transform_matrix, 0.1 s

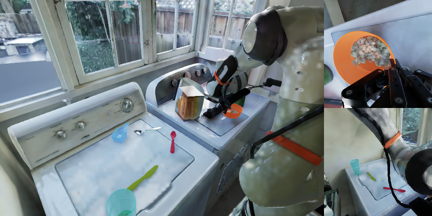R 420 -406 79, -7 -27 -96, 18 94 -28, 4. Camera 1 393 652, 66 -50 -56, -61 -80 0
matrix: -0.982 0.179 -0.065 0.420 0.190 0.944 -0.270 -0.406 0.013 -0.277 -0.961 0.079; gripper: 0.004

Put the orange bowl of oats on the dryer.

matrix: -0.985 0.166 -0.053 0.428 0.174 0.944 -0.279 -0.419 0.004 -0.284 -0.959 0.050; gripper: 0.000
